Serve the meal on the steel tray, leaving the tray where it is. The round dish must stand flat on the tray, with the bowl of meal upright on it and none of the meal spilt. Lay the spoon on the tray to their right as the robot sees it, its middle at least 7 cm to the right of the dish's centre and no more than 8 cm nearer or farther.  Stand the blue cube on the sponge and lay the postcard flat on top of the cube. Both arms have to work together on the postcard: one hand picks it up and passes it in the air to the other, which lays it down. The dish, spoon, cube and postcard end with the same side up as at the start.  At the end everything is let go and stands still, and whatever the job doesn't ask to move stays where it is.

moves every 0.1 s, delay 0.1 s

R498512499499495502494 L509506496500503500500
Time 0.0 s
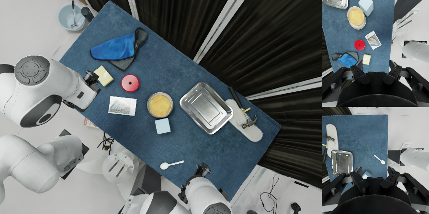C587 R526683195501600496437498422085e451597106 L428682276500600499439499421085e355597184

R495524498498489504494 L518512491500505500500
R490546496497480507483 L536523482500510500500
R486566494496472510488 L550534474499514500500
R482581492495466513477 L562544468499517500500
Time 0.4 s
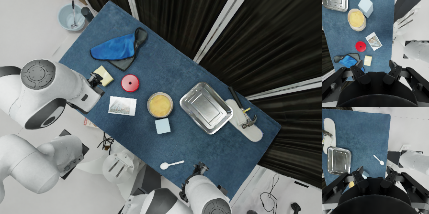C587 R524694194496600493453492412067e456595110 L437686272500600501432501427085e357595188

R480589490494462515486 L566549465498519501500
R480592490493460515473 L568551465498519501500
R481592490492460514481 L569551465498519501500
R483589491493462513479 L569551466498519501500
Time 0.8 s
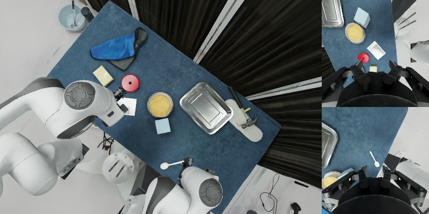C587 R519715192487598486485484402042e467591120 L454697263500600502421501439085e364592196

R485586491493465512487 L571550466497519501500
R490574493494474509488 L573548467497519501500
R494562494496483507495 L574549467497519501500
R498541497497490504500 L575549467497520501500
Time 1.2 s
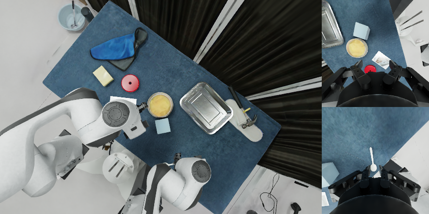C587 R515739190483596476515479404028e480589139 L475711252501600502410502457085e381590208

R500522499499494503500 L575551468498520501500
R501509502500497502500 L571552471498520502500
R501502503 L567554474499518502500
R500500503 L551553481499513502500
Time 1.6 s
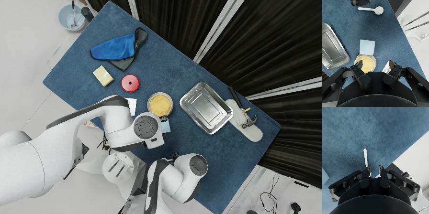C587 R515743189483595475518478404028e484590146 L491722244501600501404501474085e397592217

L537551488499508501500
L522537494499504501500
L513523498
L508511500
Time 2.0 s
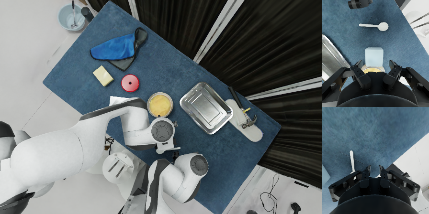C587 R515743190482595475519479404028e484590146 L499734240500600500402500481085e409597224

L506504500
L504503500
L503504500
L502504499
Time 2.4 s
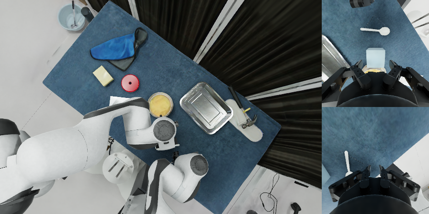C587 R515743190482595475519479404028e484590146 L500734241501600500402501481085e411597225

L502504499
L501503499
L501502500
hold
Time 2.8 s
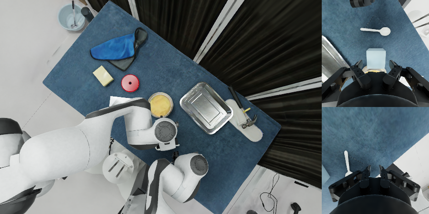C587 R515743190482595475519479404028e484590146 L501735240500600500402500481085e411598226

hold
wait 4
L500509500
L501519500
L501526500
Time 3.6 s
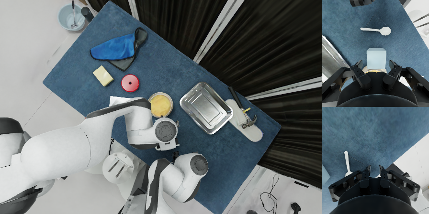C587 R515743190482595475519479404028e484590146 L501736241500600501402500481085e413599226

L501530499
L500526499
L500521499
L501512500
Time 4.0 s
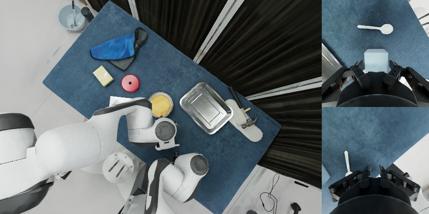C587 R515743190482595475519479404028e484590146 L500744240500600501402500481085e417601228

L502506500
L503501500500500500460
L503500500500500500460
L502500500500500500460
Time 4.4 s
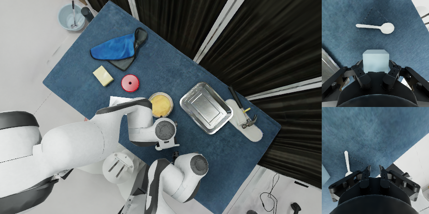C587 R515743190482595475519479404028e484590146 L501745240500600500402500481072e418602229

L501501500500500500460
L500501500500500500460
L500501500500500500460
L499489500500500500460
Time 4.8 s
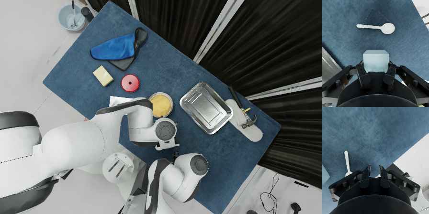C587 R515743190482595475519479404028e484590146 L501745240500600501402500481063e418602229

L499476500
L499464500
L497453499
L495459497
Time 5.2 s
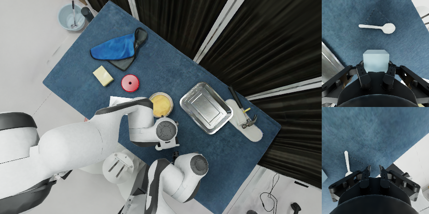C587 R515743190482595475519479404028e484590146 L503738241500600502402501480063e415600227

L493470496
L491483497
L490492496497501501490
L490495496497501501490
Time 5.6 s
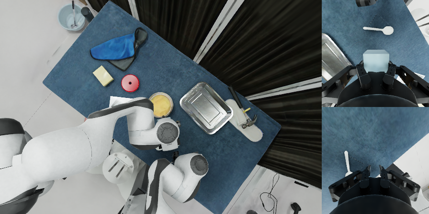C587 R515743190482595475519479404028e484590146 L503734241500600502402501480063e412598225

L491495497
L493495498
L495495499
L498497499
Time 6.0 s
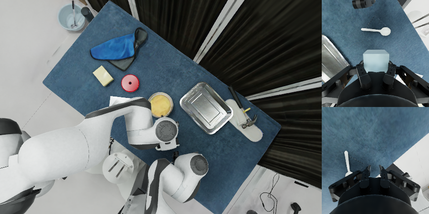C587 R515743190482595475519479404028e484590146 L501733240500600500402500481063e411597225

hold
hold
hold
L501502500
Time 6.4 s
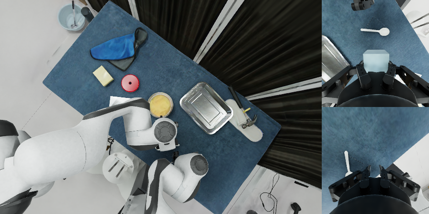C587 R515743190482595475519479404028e484590146 L500732240500600500402500481063e408596224

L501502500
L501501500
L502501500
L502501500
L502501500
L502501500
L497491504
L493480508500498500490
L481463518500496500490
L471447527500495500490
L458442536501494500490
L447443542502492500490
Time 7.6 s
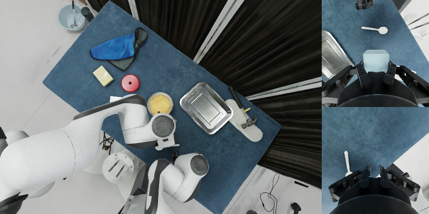C587 R515743190482595475519479404028e484590146 L494720248499600499403499475063e400593220

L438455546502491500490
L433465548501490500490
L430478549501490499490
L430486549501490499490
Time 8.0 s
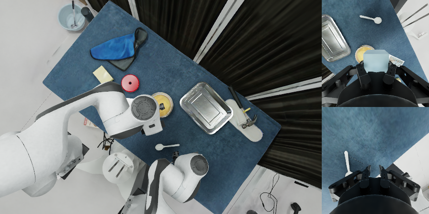C587 R515743190482595475519479404028e484590146 L480710262499600500406499466063e389590215

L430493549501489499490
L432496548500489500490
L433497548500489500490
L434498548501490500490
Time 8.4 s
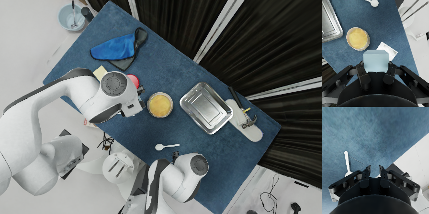C587 R515743190482595475519479404028e484590146 L460709278500600499411499455063e381589212

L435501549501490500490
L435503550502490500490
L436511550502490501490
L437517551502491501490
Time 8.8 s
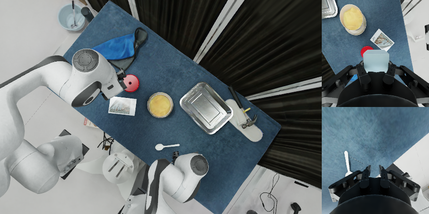C587 R515743190482595475519479404028e484590146 L439710294501600498418499443063e378589214

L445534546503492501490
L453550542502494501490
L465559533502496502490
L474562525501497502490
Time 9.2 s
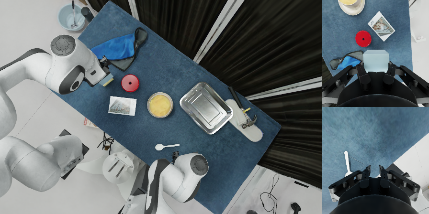C587 R515743190482595475519479404028e484590146 L426720305502600499423500436063e380590220

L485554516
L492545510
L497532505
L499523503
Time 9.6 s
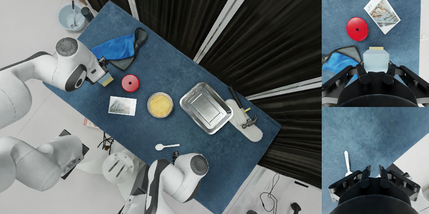C587 R515743190482595475519479404028e484590146 L422734307499600498424498435063e386592231

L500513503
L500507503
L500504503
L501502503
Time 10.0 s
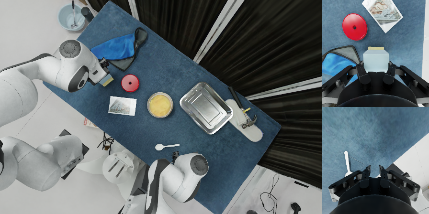C587 R515743190482595475519479404028e484590146 L422737307499600498424498435063e388593234

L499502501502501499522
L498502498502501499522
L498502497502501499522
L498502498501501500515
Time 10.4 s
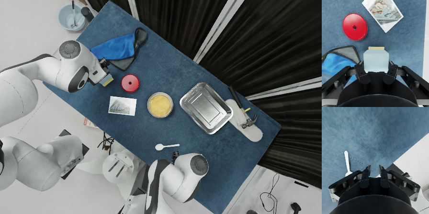C587 R515743190482595475519479404028e484590146 L422737307499600499424499435079e388593234

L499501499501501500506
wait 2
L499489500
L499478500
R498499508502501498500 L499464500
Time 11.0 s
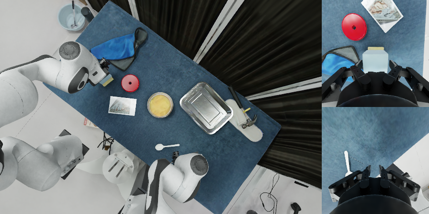C587 R515743190482595475519479404028e484590146 L422737307500600500424500435085e387592232

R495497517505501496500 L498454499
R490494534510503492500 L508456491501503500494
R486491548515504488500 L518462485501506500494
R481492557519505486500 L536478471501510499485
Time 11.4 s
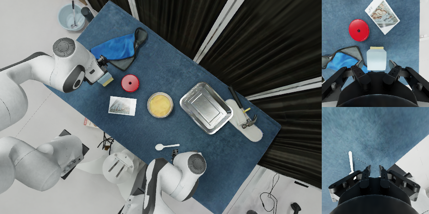C587 R514742199489598482516484402028e483590147 L426725306502600501422503438077e383590225

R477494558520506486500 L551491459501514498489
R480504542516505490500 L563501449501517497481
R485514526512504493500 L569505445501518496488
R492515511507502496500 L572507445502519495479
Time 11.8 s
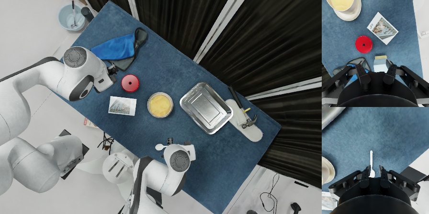C587 R509742212498600496511496401028e481590149 L441724295505600502413505450056e383590220

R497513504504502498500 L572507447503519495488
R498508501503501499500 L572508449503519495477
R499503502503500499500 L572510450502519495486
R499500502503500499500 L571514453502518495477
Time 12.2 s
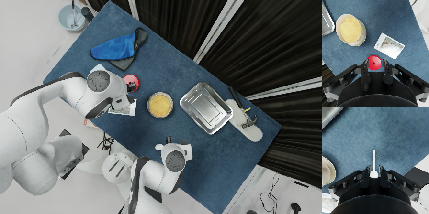C587 R508745212499600497510498401028e482591152 L462725278510599504406511469036e388590219

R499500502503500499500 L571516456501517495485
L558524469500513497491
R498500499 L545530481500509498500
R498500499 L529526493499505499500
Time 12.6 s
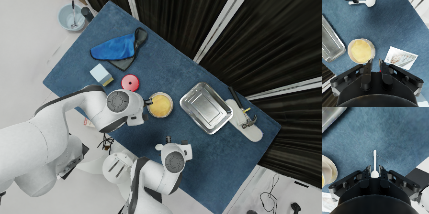C587 R508745213500600500511500401028e482591152 L479730265515599503402515484019e395591221

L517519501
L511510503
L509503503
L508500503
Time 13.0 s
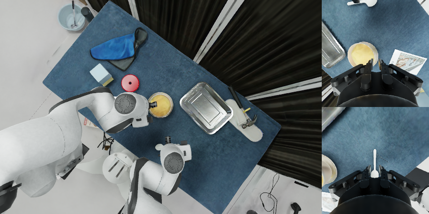C587 R508745213500600500510500401028e482591152 L481734265515599502402515486019e400593225

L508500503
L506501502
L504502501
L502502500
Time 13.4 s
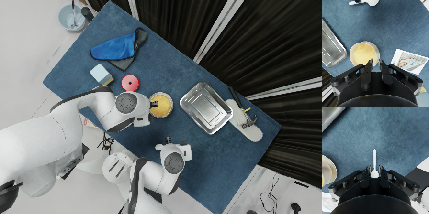C587 R508745213500600500510500401028e482591152 L483734265516599502402516486019e401594225

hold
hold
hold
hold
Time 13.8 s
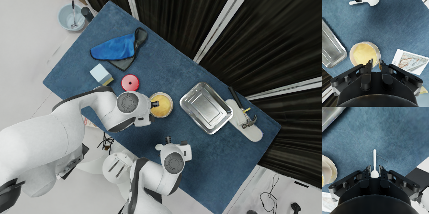C587 R508745213500600500510500401028e482591152 L483735265516599502402516486019e402594226

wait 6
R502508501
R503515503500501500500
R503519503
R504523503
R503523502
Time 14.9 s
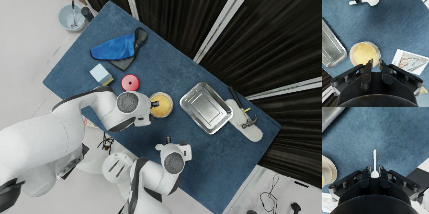C587 R508747213500600501509501400028e483592154 L483735265516599502402516486019e402594226

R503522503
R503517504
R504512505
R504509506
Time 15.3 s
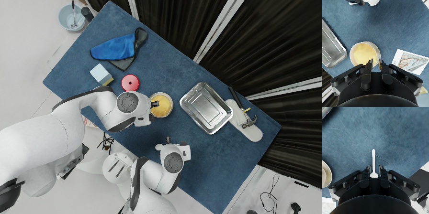C587 R508751212500600500509500400028e485593158 L483734265516599502402516486019e401594226

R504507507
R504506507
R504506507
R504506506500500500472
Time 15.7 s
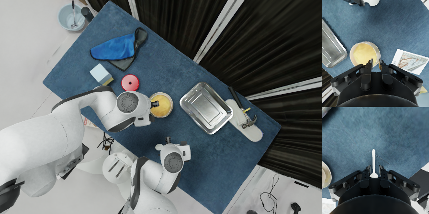C587 R508751213500600500509500400028e485594159 L483734265515599502402516486019e401594226

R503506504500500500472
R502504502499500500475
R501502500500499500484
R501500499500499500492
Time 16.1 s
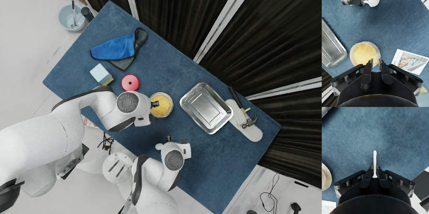C587 R509753214500600500509500400007e486594161 L483734265515599502402516486019e401594226

R500500499500499500493
R500492498500499500493
R500484498500499500493
R500472498
R500461497
R499456496
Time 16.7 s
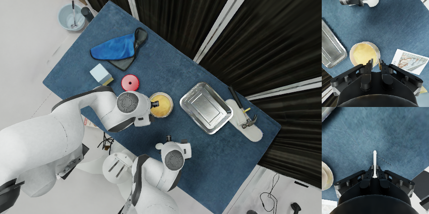C587 R509750215500600500509500400007e485593158 L483734265515599502402515486019e401594226

R499455495
R499465493
R498476491
R498486489
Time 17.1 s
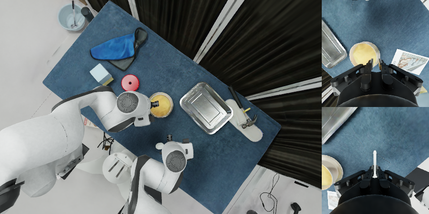C587 R509741217500600502509502400007e481591150 L483734265515599502402515486019e401594226

R498492487
R498494487
R498494488
R499494490
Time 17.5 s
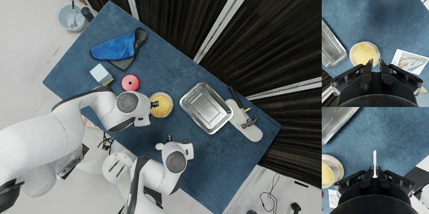C587 R509740215499600501509501400007e480590147 L483734265515599502402515486019e401594226

R499494493
R500495496
R500497499
hold
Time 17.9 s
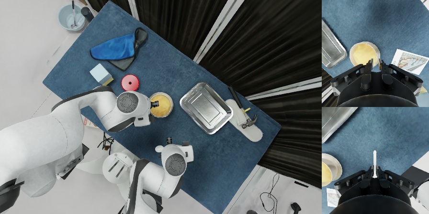C587 R509739213500600500510500400007e479590144 L483734265515599502402515486019e401594226

hold
R500502501
R500503501
R500503501
R500503501
R500503501
R500503501
R500502501
